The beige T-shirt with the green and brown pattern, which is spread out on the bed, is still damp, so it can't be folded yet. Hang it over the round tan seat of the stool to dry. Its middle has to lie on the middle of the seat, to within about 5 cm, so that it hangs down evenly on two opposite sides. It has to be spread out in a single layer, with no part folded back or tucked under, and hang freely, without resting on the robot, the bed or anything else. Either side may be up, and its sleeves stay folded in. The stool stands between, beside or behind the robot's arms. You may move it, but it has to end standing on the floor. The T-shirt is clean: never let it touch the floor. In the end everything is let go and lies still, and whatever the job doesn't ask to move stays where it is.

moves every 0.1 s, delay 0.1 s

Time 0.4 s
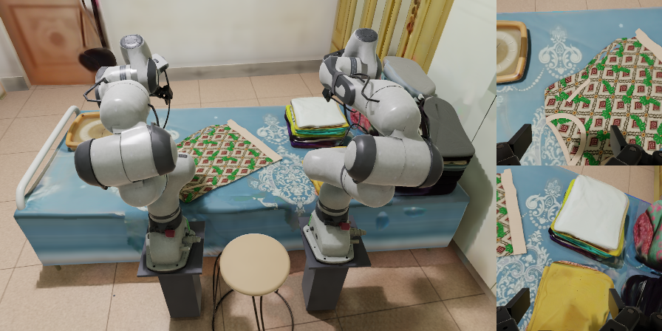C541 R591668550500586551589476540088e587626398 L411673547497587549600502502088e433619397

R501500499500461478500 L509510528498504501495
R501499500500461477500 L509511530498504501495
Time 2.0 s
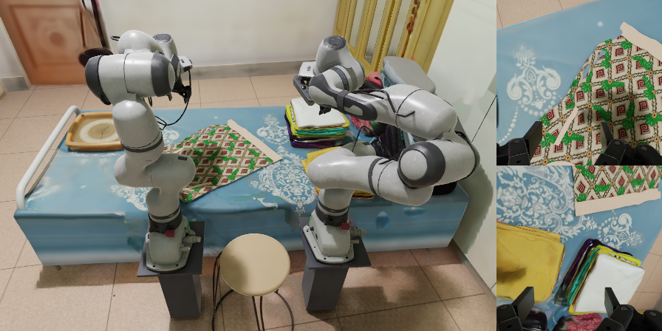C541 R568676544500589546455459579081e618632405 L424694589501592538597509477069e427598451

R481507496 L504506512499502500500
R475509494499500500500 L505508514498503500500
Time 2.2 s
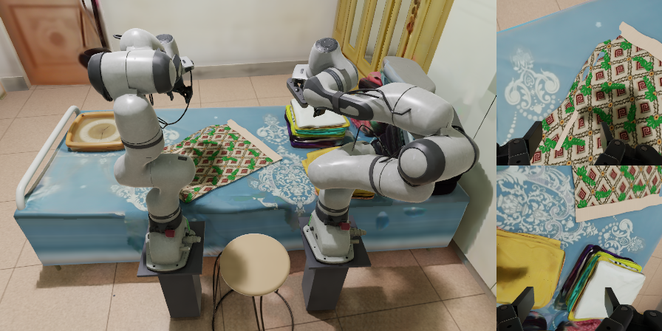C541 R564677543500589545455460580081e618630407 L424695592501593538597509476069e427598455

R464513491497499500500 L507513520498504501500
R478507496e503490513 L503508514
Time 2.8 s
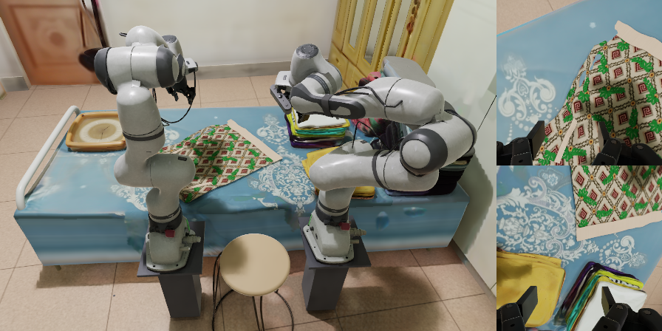C541 R545685538500591541453464580075e618622415 L428702601502594534594509468064e427599468

R482506496 L503506512499502500500
R475509493499500501500 L503508512499503500500
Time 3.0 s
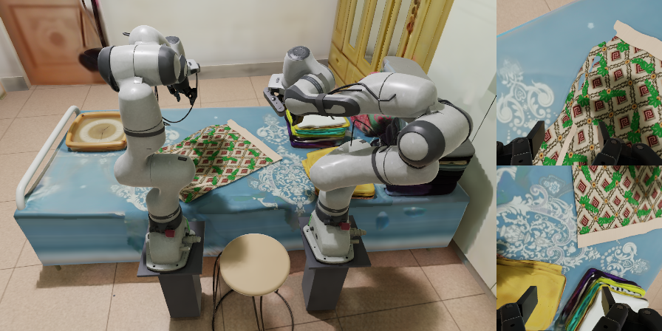C541 R543685538500591540453464581075e616620417 L428703603502594534594510467064e427600471

R465516491497500500500 L505514518498504501500
R479509497 L504510514
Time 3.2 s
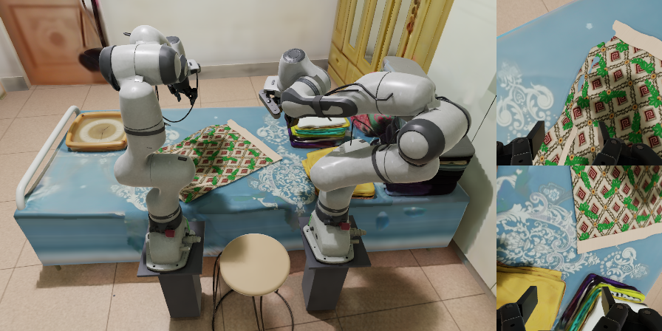C541 R535689535500592539453466581075e615617420 L429706606503595532593509464064e427601475

R481507497498500500494 L504507512499502500494
R476510493498499500494 L503509512499504500494
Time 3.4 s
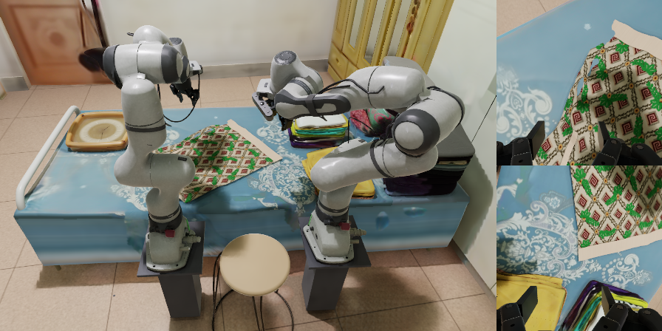C541 R533690535500593538453467582074e613614423 L430707608503595532592510463063e428602478

R466517491498499499495 L505515517498505501495
R479509497 L504510513
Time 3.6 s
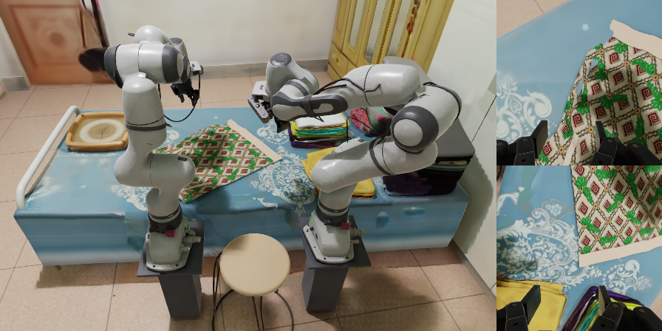C541 R525694533500593536452469582068e610611427 L431711612504595530591510459058e428603482

R482507497498500500500e492490516 L504507511499502500500
R477511493497499501500e490489519 L503509511498503500500
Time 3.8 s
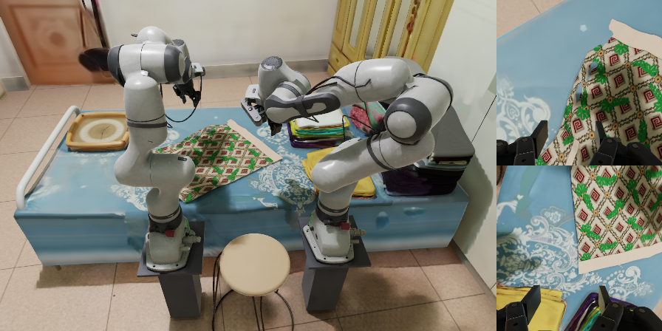C541 R523694533501593536452469582068e608609430 L432712614504595530590510458058e428605485

R466518491497499500500 L505516517498505500500
R479511497 L504511513499503500500
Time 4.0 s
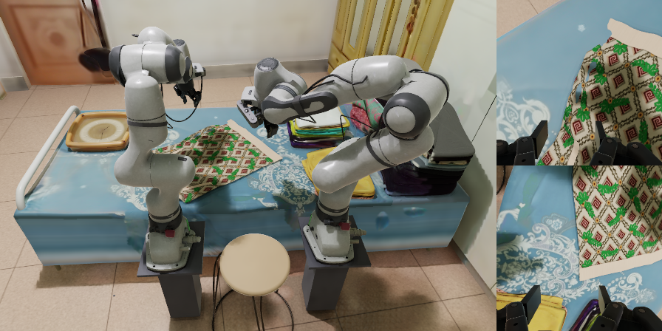C541 R515699530500594533451471582068e605606434 L433715617504596528588509454058e428606489

R482508497498500500493 L503508510499502500494
R478511494497499500493 L503510511498504501494
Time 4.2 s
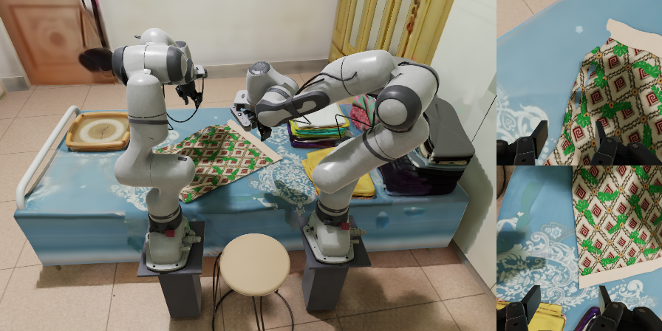C541 R513700530500595532451472582066e601604438 L433717619505596528588509453056e428608492

R468519492497499499495 L505517516498505501500
R479512497 L503512512
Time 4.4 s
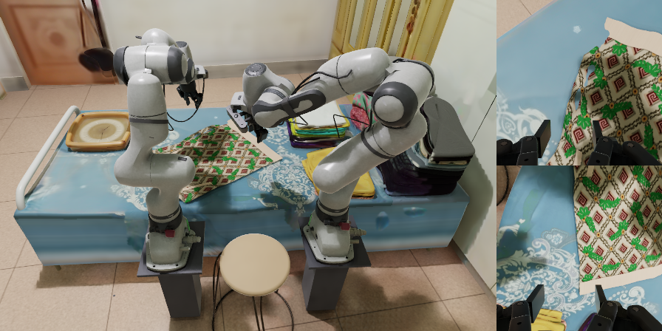C541 R508703528500595530450474582061e598602440 L434719621505596526586509450052e428609494

R482510497498500500500 L502509509499503500500
R478513494497499501500 L502510510498504500500
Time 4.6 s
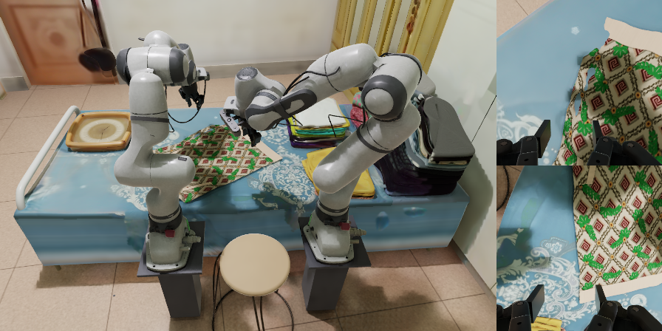C541 R503705528501596529450475583061e593600444 L435722623505597525585509449052e428612498

R469521491496499500500 L505518515498505500500
R480513497 L504512512499503500500
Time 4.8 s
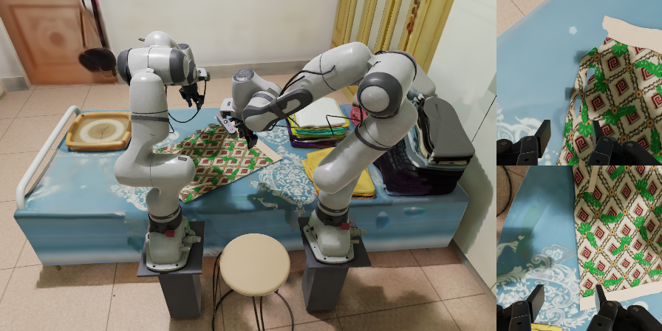C541 R498709526500596527449477583061e590599447 L435725625506597524584508446052e428613500

R483510497498500500492 L503509509499503500500
R479514494498499500492 L502511510498504500500
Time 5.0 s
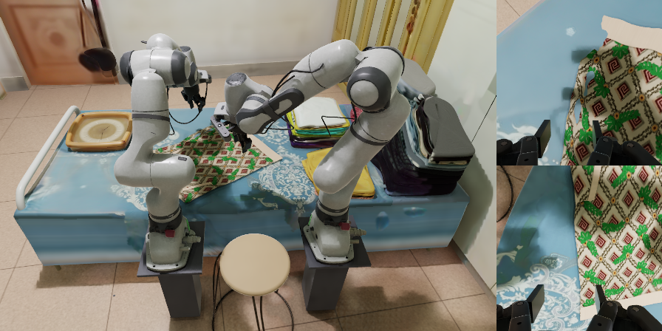C541 R494712526500597525449478583060e585598451 L436727627506597523582508444052e428616504

R470524492496499500494 L504519513498505500500
R480515497 L503514510499503500500
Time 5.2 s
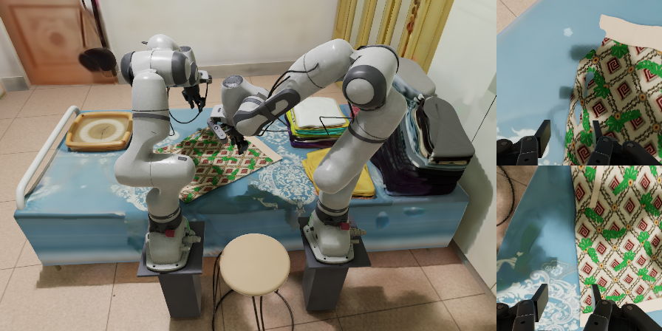C541 R489715524500597524448480583053e581598454 L437730629507598521580507441052e428618506

R484512498498499500500 L503510508499503500500
R481515494498499500500 L502511509498505500500
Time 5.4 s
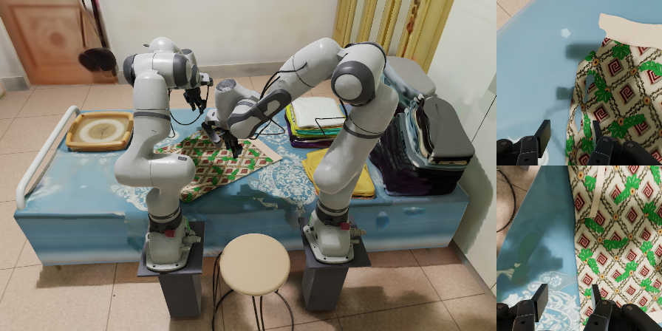C541 R485719523500598522448482583053e575598458 L437733631507598520579507439052e428622510

R473526492496499499500 L503520512498506500500
R482517498 L501514509499503500500
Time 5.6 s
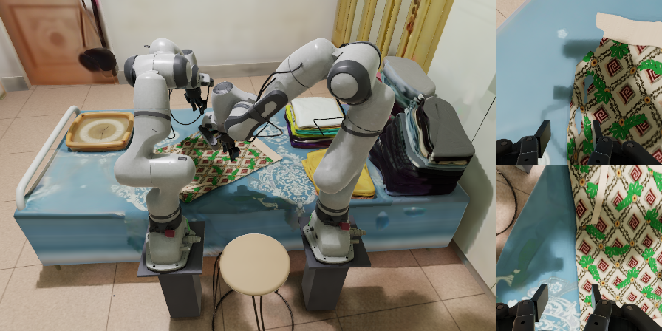C541 R480725521500598519447484583053e570598462 L438738633508598518576506435052e428624512

R485514499498499500500 L502511507499503500500
R483517495497499501500 L503512507498505500500
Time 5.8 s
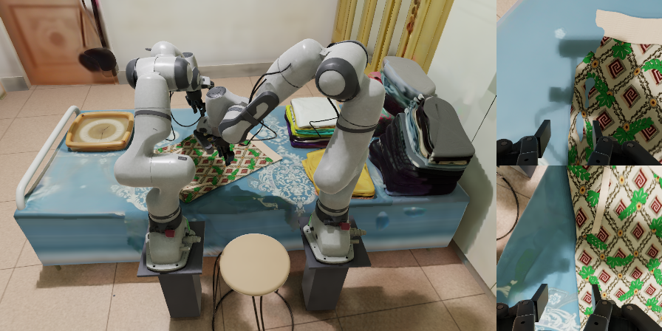C541 R477726521500598518446485583053e565599465 L438739635508598518574506433052e428627515

R476529493495499500500 L503522510497505500500
R483519498 L501515508
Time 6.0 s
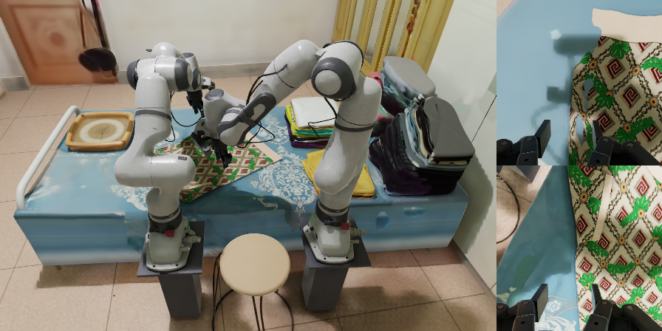C541 R472733519500599514445488583053e561601469 L439744636509598515572504431052e427630517

R486515498498499500500 L501511506499503500500
R486519495497499500500 L502512505499505500500
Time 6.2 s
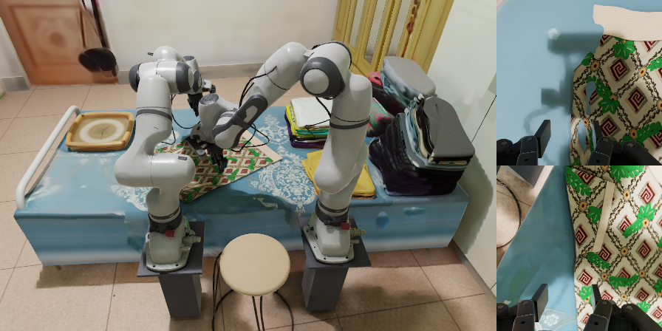C541 R470735519500599513445489583053e556602472 L439746637509599515570504429052e427633519

R481532494496498500500 L502521507498506500500
R486521499 L501516506499504500500
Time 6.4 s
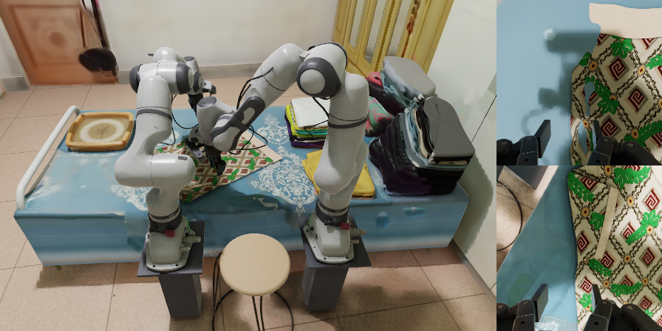C541 R466742518500600509444492583053e552604475 L440751638510599513567503426052e427636521

R490517499497499500500 L501511505499503500500
R491519498497499500500 L501510503499504500500
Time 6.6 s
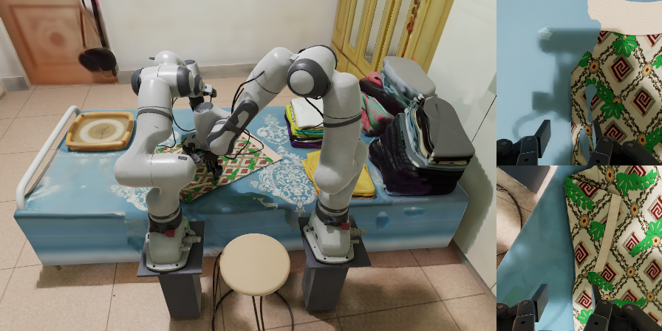C541 R464745518500600508443493582053e548606478 L440752639510599512566503425052e427638523

R488529497496499500500 L501516504498504500500
R490524499497499500500 L500515505499503499500
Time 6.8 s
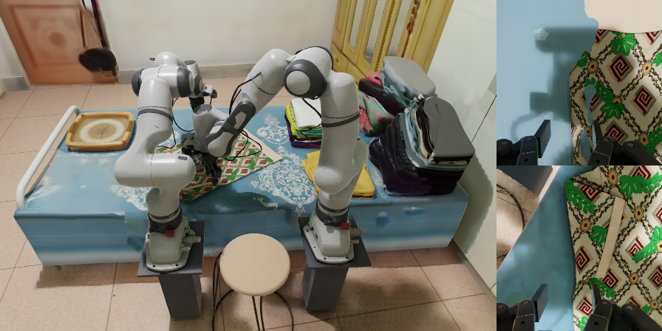C541 R462752517500600505443496582053e545609480 L440756640510599511563502423052e427641524

R495514500498499500500 L500509503499502499500
R496510499498499500500 L500506501499502500500
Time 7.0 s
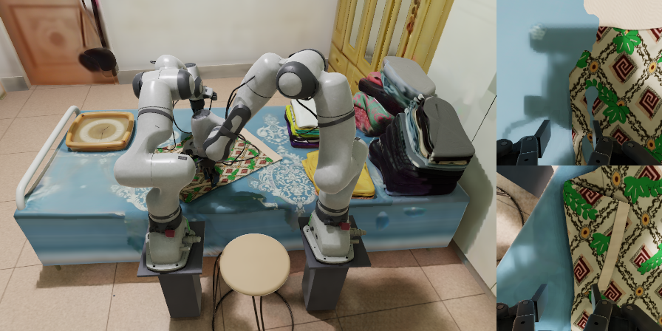C541 R461755517500600504442497582053e542611483 L440758640511599510562501422052e426643525

R497512498 L501506501499503500500
R496511500498500501500 L501506502
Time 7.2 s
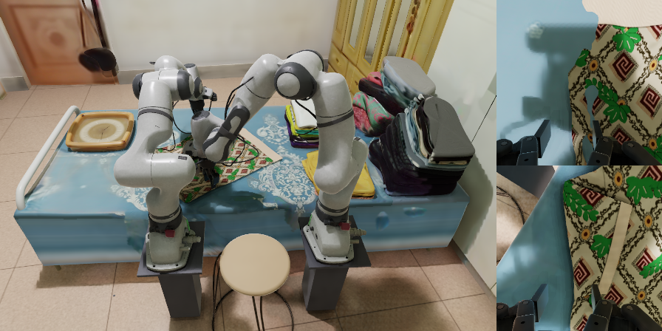C541 R461757516500600503442498581053e541612483 L440759640511599509561501421052e426644526

R498508500 L500505501
R498507500 L500504501499501500500
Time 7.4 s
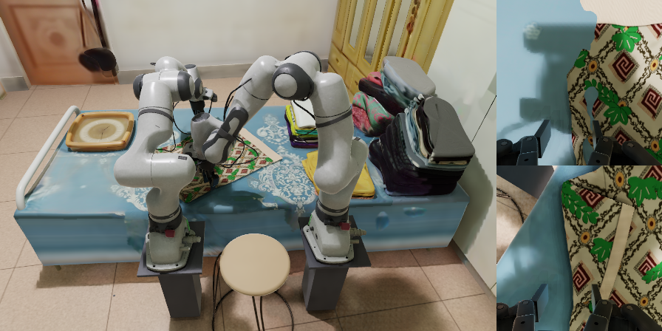C541 R460759517500600502442499581053e540613485 L440760640511599509560501420052e426645526

R498507499499499500500 L501504502
R497507500 L500505502499502500500
